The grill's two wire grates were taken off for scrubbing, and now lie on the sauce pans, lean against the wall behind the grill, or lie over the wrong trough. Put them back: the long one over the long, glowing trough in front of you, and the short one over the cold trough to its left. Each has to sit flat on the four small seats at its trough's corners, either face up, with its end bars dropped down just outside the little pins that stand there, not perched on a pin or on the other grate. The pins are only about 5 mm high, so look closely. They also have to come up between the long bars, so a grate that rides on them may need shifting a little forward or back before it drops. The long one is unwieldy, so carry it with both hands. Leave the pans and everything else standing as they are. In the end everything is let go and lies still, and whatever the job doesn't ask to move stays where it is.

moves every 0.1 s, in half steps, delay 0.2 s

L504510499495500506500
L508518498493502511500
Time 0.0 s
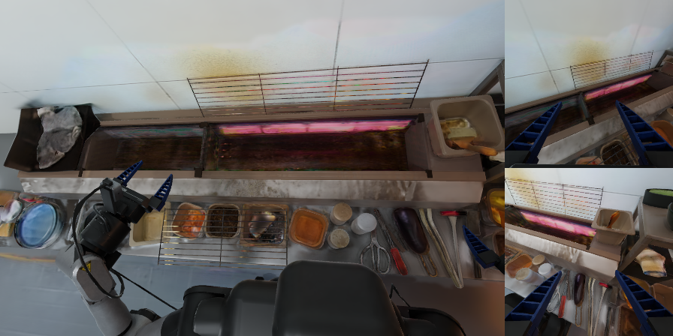C569 R604690271475556579595501530102e594657157 L399666308542527587591497458102e384687199

L515542495484504522487
L521562494476506530487
L528582489470508540478
L531594484470510545485
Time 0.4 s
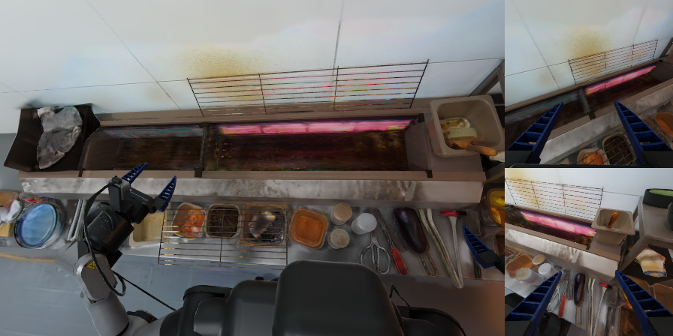C569 R604690271475556579595501530102e594657157 L401672308539538584590503456094e383684198

L535606479470516545477
L535610479472518544484e480444502
L533618471478524544474e487454498
L532626461480532544482
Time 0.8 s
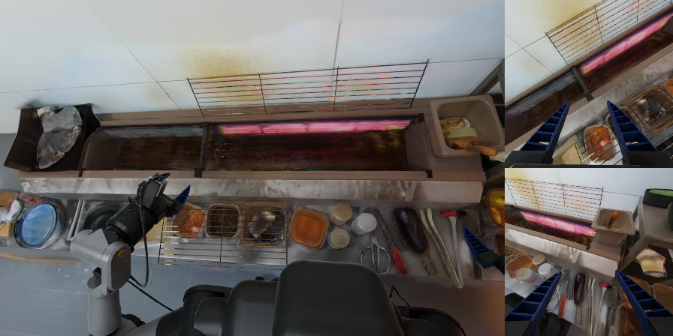C569 R604690271475556579595501530102e594657157 L406691305529565570582521447067e379675198

L528628448484538536472
L528622439488542529481
L522610427489542520474
L520596421492542515483
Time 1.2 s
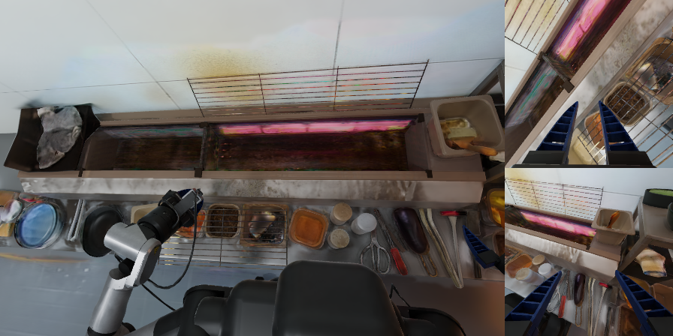C569 R604690271475556579595501530102e594657157 L411712299522579558562535429038e378670197

L516580414493540511490
L516570407490540509500
L513554404489536505500
L513544404489534503500
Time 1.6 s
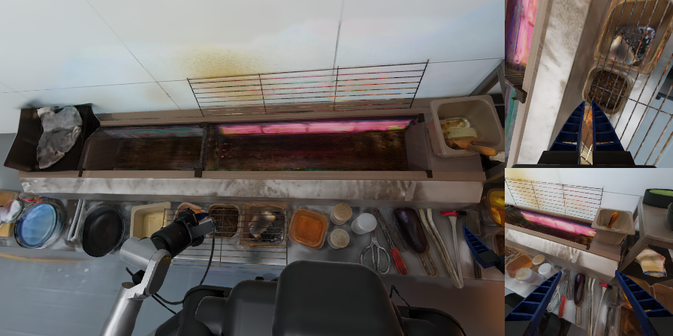C569 R604690271475556579595501530102e594657157 L416733281528585544527537411013e382670186

L509530420490528503500
L507522433490522503500
L504512453494516500500
L505508467496510499500
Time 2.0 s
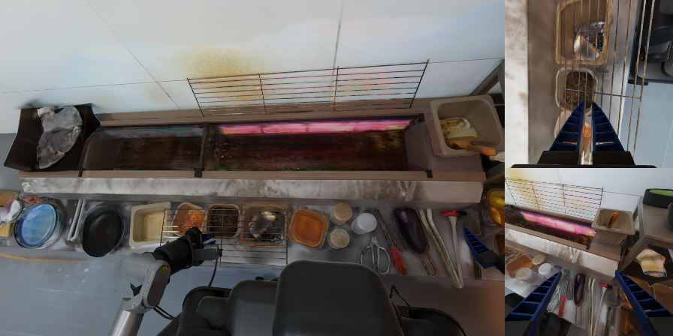C569 R604690271475556579595501530102e594657157 L418740266534588532506532406013e386667179

L499504484
L500502494
hold
hold
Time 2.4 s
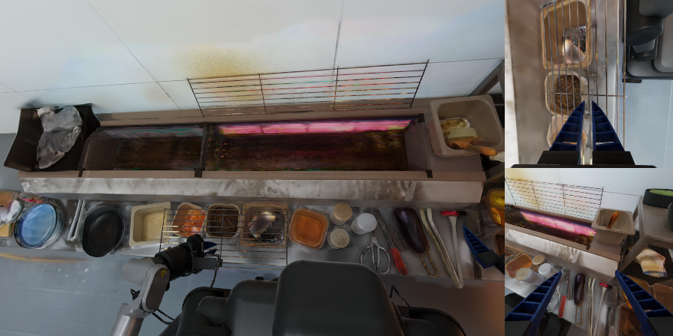C569 R604690271475556579595501530102e594657157 L418742259536589526498529404013e387665176

hold
L503508503
L506518506
L514534510501502498500
L517544514
L516538512
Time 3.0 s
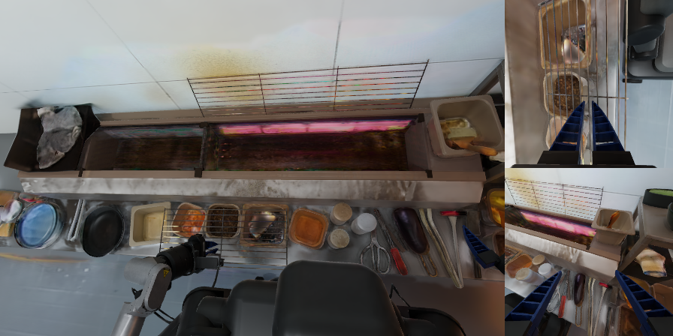C569 R604690271475556579595501530102e594657157 L419745259536589527498530404013e387666177

L513528509
L508520506
L506516506
L504508505
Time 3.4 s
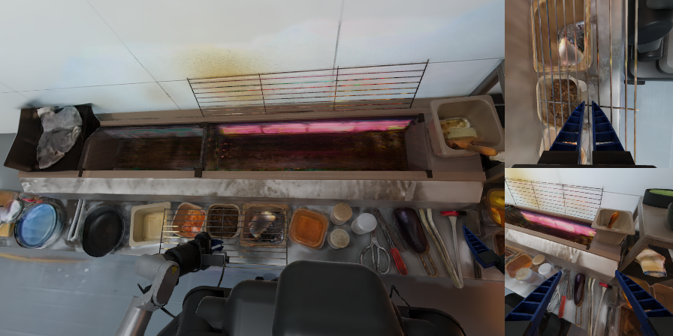C569 R604690271475556579595501530102e594657157 L422752261537589527497530405013e386671180

L502504501
L499502498500500500488
L499502498500500500488
hold
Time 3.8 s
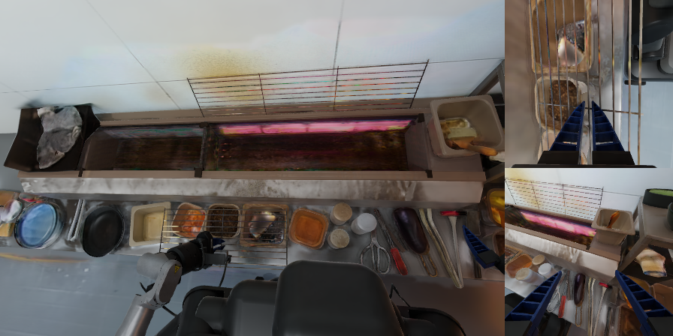C569 R604690271475556579595501530102e594657157 L423753262537589527497530405009e386672181

L500500500500500500495
L500500500500500500495
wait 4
L496486501
L492474500
L485436505
L477408507
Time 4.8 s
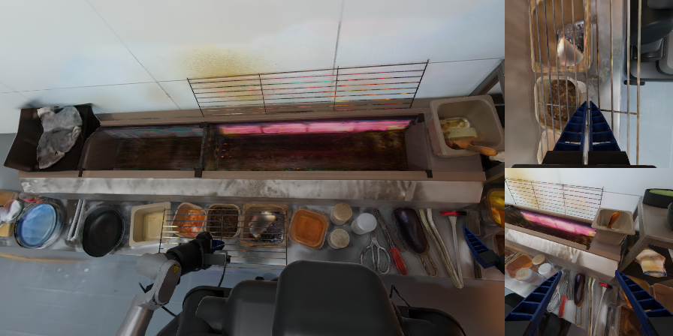C569 R604690271475556579595501530102e594657157 L422752262537589526498529404006e386671181

L468384512
L466374510
L463374530
L460378548504502505495
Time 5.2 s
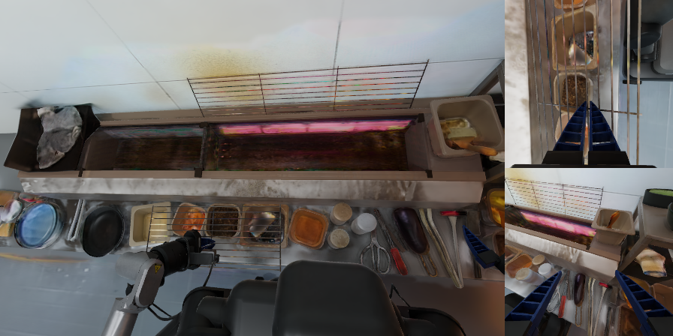C569 R604690271475556579595501530102e594657157 L418733262538589526498529404006e384663180

L461404585504502507495
L467430612504502507495e453430608
L474462629502502508495e461422625
L477484632500500508495
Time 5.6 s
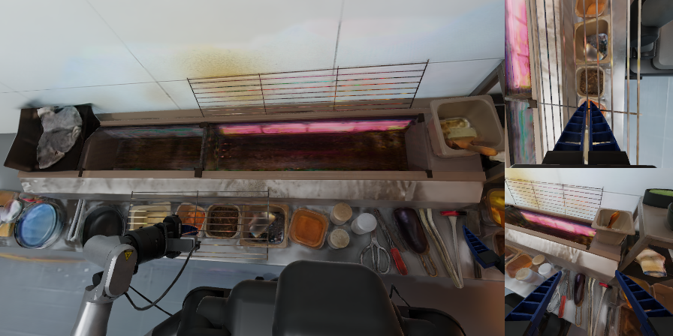C569 R604690271475556579595501530102e594657157 L411712274536590526497529404006e379654191

L481496631500502506495
L484496632502502506495
L482498633500502506495
L482498633500502506495
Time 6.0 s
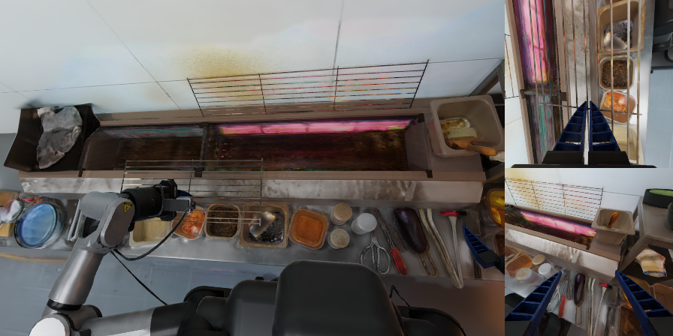C569 R604690271475556579595501530102e594657157 L406709300532591526495529405006e375640217

L481496629500500508495
L481500623500498506495
L485500601500500506495
L488500583
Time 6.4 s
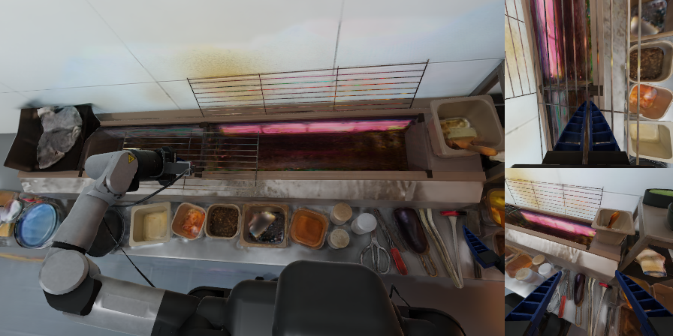C569 R604690271475556579595501530102e594657157 L403709323529592526492529405006e381629241

L496498556
L499498538
L501498516
L505496509
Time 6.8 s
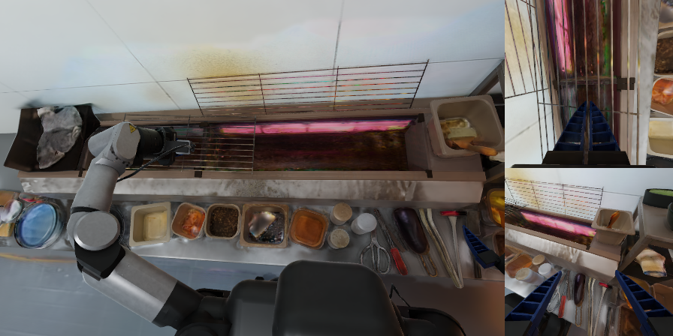C569 R604690271475556579595501530102e594657157 L400709340526593525491528405006e392629259

L506496505
L506494505
L506494505
L503496503
L503496503
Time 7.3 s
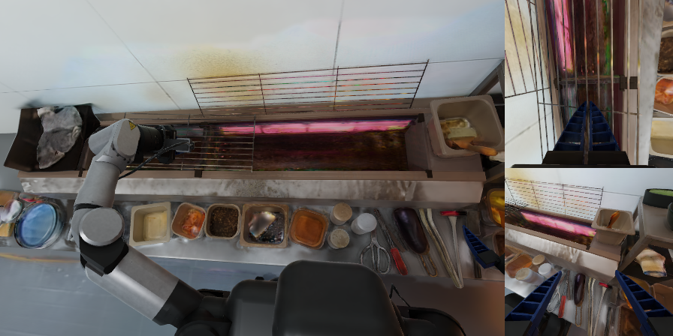C569 R604690271475556579595501530102e594657157 L400709342526593525492528404006e393630261

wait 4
L496502501500498506495
L492504500501496510495
L483512499503494522495
L470516499501490531495
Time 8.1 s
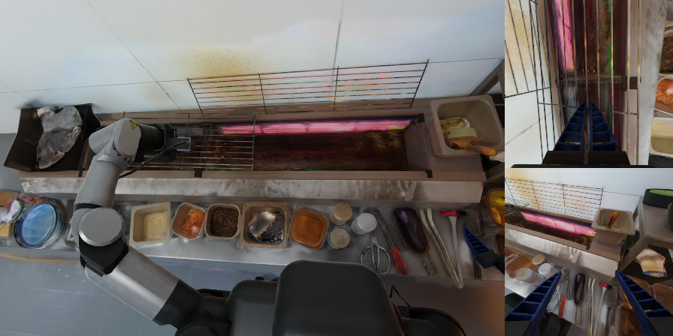C569 R604690271475556579595501530102e594657157 L400709342524593526492529405006e393629260

L464518498501488539495
L460522500503486545495
L461524497502488548496
L460524498502488548496
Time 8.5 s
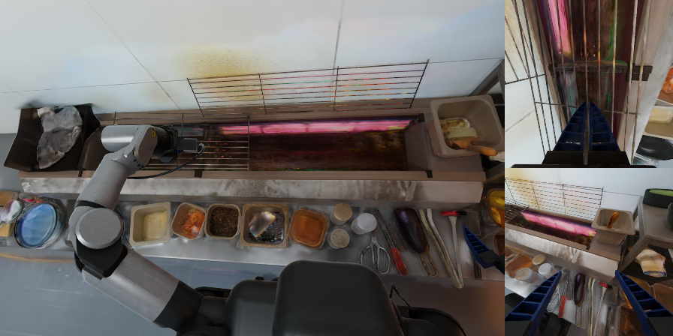C569 R604690271475556579595501530102e594657157 L393712343499596529495529405005e396625260

L461522497501490544496
L463518495500490540496
L438508494498496521495
L410498492497502505495
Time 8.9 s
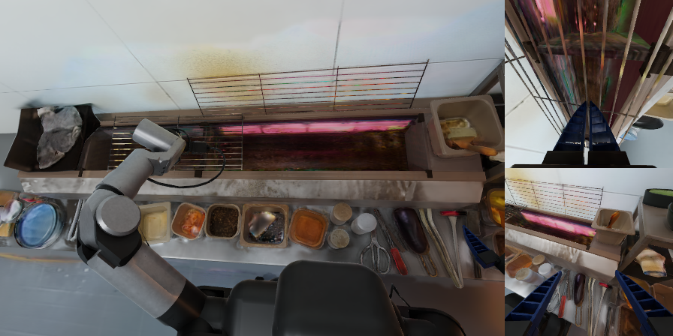C569 R604690271475556579595501530102e594657157 L387715344470591530496530405005e404620265

L381492486498500494495
L383490485498502488495
L392492489501498489495
L403496492500496494495
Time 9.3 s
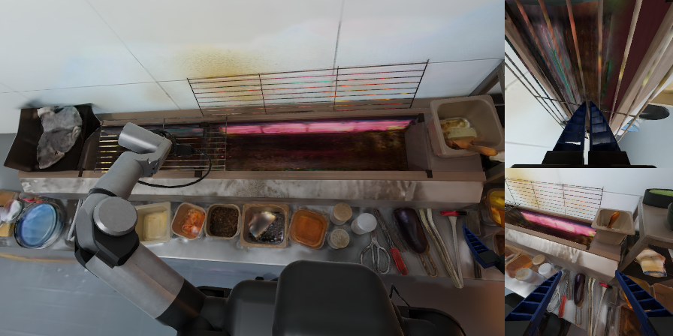C569 R604690271475556579595501530102e594657157 L369715343466589529492529404006e400623264

L423502494
L430504496
L451506496
L465504496
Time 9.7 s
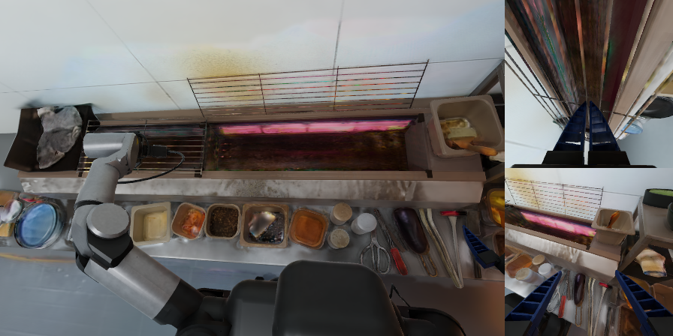C569 R604690271475556579595501530102e594657157 L352713342470591529494529404006e394630262

L485502498
L493502498
hold
L497502497
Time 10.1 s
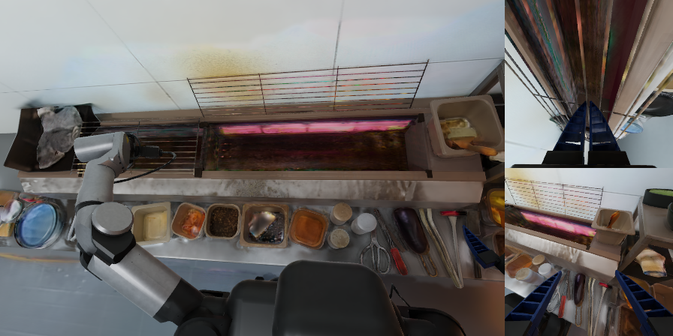C569 R604690271475556579595501530102e594657157 L347714342469591529495529404006e393633263

L497502497
L497502497
L497502497
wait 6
L500510500
L500520500499502496495
L502528499496502495495
L501528504496500495495
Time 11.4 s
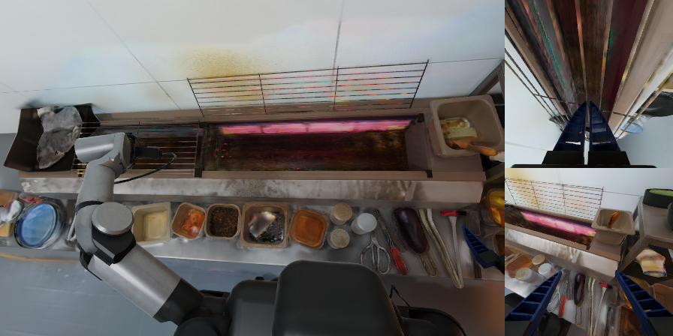C569 R604690271475556579595501530102e594657157 L346715341470591529494529404006e393634263

L504524505
L503518503
L503512503
L503510503
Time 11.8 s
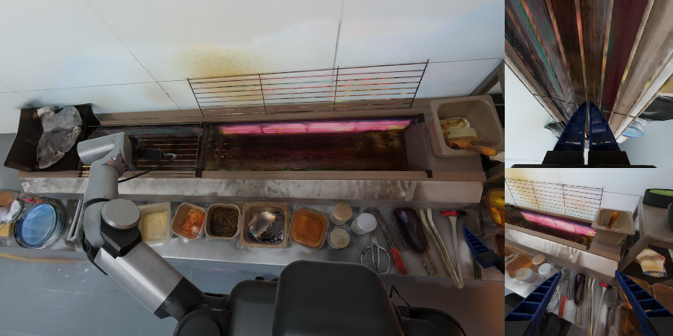C569 R604690271475556579595501530102e594657157 L346720341472592527495527404006e394638265

L504508501
L506506500
L506506500
L506504498
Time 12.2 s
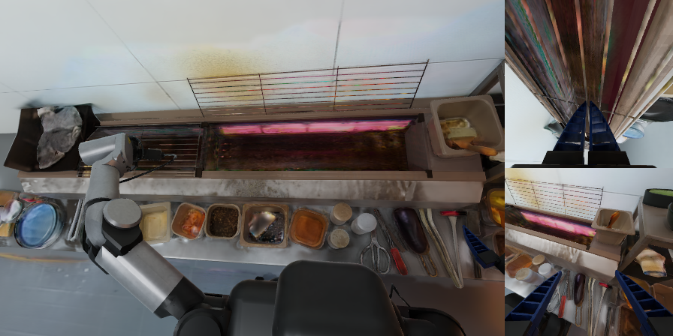C569 R604690271475556579595501530102e594657157 L346721342472592528495527404006e394639265

L506504498
L506506498
L506504498
L506504498
R496498507499496498500 L506504500499502498514
R493496517499492496500 L504504501499502498505
R481492539498482488490 L504502499
R471488557499476484490 L499498498
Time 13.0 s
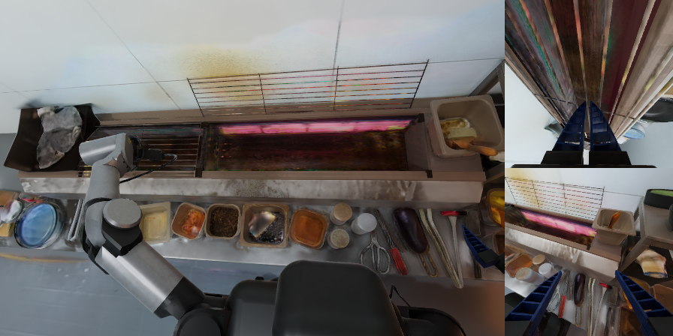C569 R604690272474556578595500532102e596657158 L346721342472592528494527404010e394639265

R457484580500466479483 L503484495
R451484592501462477488 L504472493
R445486602503460476482 L509454489
R445490602504460478488 L514444485
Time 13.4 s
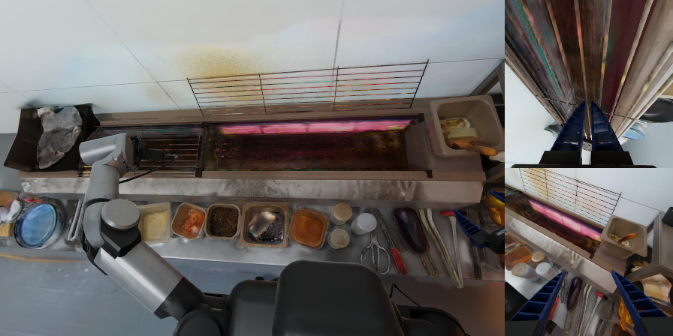C569 R597688284467560572586489549086e607651170 L347720341473592527494527404010e393637264

R446494604506460477482 L521450500505502496500
R448498604508464479487 L527464515509502495500
R445504602514466477480 L546478536519506488513
R445508600518468476486 L565484556530510482513
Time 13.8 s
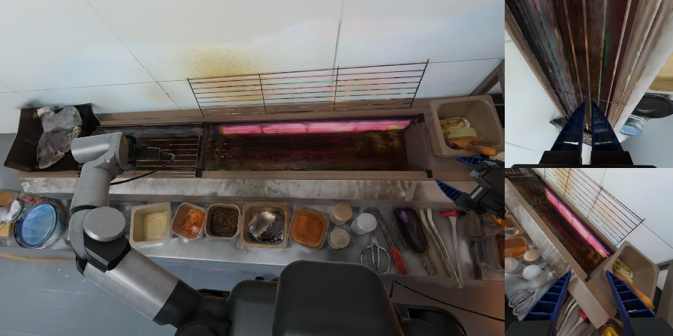C569 R588686302458564565569476568067e618643191 L350712339474592528494528404010e392631260

R445514596522474477479 L585488568537512478508
R446518592524478476485 L600488574541512477500
R448528583524484476480 L603490571542512479500
R452532577525490478487 L599492564543512483500
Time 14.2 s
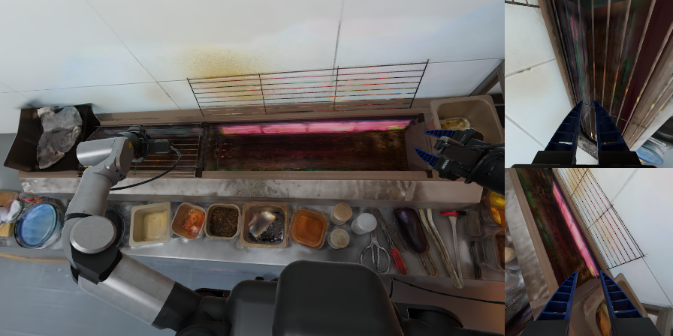C569 R575687326454561565544452576038e618630215 L365709351488586550493550413022e389630255

R453540571523490480484 L601494557537510485500
R448542570523490480490 L604494552531510486500
R452542575526492482495 L613484549526512488500
R452544577528492481500 L617478542522514489500
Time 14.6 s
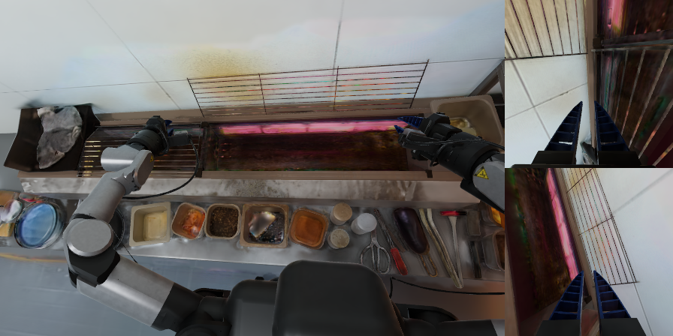C569 R566691341457555572531435569019e612623230 L383707364501570571496571430022e388630254

R462548574530494482500 L605480535523514493500
R468552573532494482500 L592486528524512495500
R483554560530498482500 L575504521524508497491
R492550550528500481500 L569514521529508498491
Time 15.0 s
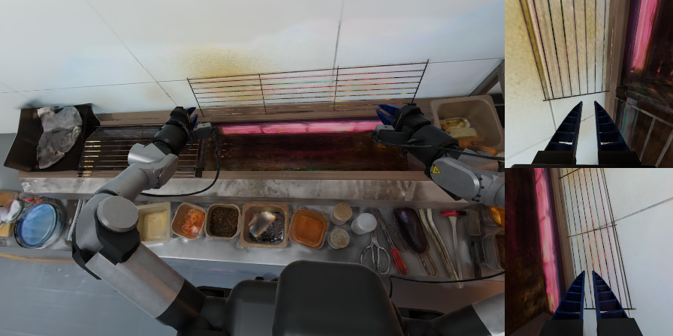C569 R557697357460544581518418554014e605626248 L407703373514555583499584445022e400623264

R500544535523500485500 L553532509525506501494
R504538526519500488500 L545534503523504499500
R503526516512502492500 L534526500516502499500
R499516511508502493500e484516517 L521520500510502499500
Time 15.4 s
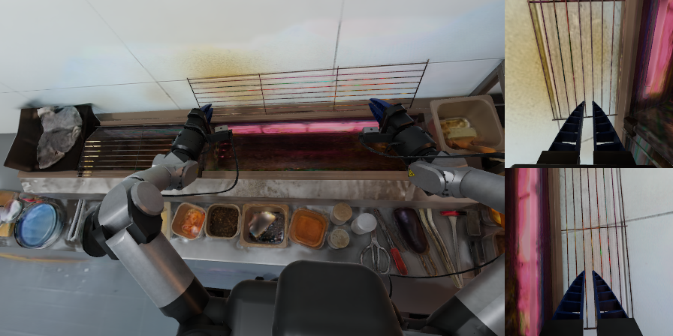C569 R555706368464530588507407535014e598636261 L421704377519537591497593463014e409627273

R500506506 L511508501506502500500
R502508499 L502502501
L501498502
L501496504
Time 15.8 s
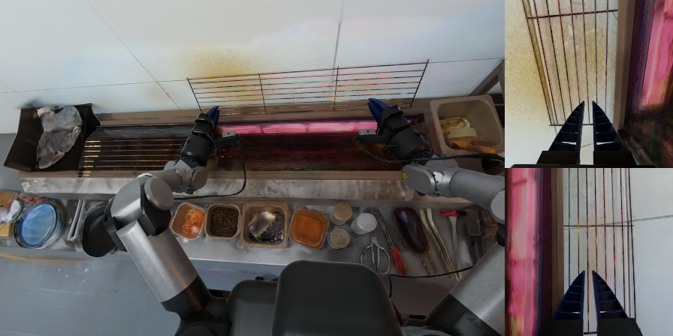C569 R555709370466526590503404528014e595640264 L426708377521529593497596471014e411633276

L501496504
L501496504
hold
hold
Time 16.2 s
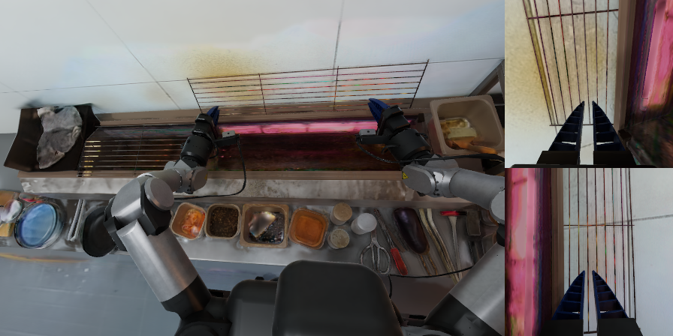C569 R555709370466526591503404528014e595640264 L426708377521529594497596471014e411633276

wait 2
R498502509 L504504507
R497506518 L507506517
R492508530 L509510531
R488510537 L510512541
R487508533 L510512534
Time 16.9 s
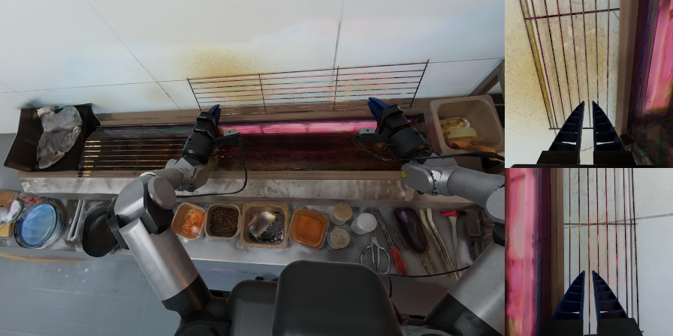C569 R555710372466526591502404528014e594641265 L427709379521528593497596472014e412634277

R489506524 L506510525e495524504
R493504517 L503508518e489520499
R494502514 L498504515
R496500507 L498502507
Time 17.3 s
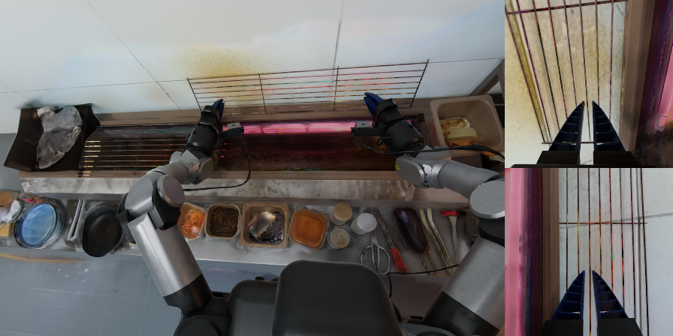C569 R553712378466526591502404528014e590645269 L429711386521529593496596471014e414640280

R497498503
R498500501498498501487 L500500500499500498486
R498500501498500501487 L500500500499500498486
hold
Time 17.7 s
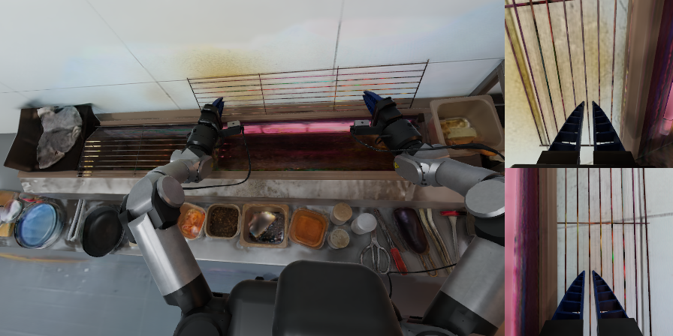C569 R553712380466526590502404528009e589646269 L429711387521528594497596472010e414641280

Re505506496
Re507506496
hold
hold
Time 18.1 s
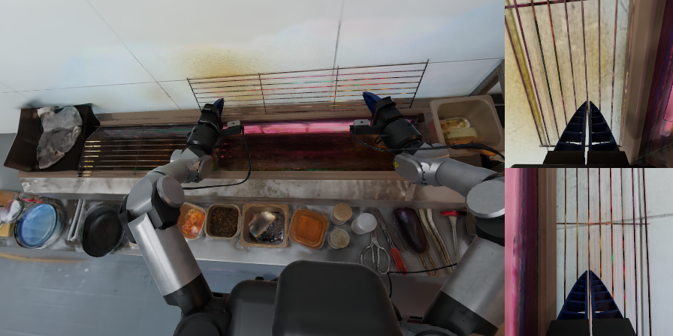C569 R553712380466526590502404528004e589646269 L429711388521528594497596472004e414641280

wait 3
R499488498502500501497 L499488498502498501497
R499474498506500500497 L499474498506498500497
R498446499508500500497 L498446499508500500497
R497420503511500501497 L495422504512500498497
